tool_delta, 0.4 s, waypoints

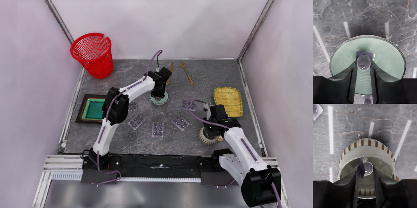R 256 901 324, -7 93 36, 98 0 18, 25. L -20 911 568, 3 93 36, 99 3 -16, 23. Camera 956, -3 87 49, 100 4 0

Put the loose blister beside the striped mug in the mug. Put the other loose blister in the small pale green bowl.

R500500500500500500496 L500508503497500502495
